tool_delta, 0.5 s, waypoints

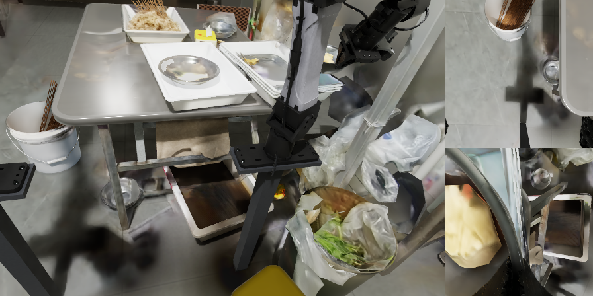R 346 255 686, -12 89 45, 25 47 -85, 6. L -537 114 576, -12 89 44, 97 0 25, 94. Camera 427, 8 64 76, 99 -12 0

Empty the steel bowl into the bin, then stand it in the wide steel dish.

R498562469494497496494 L500500500
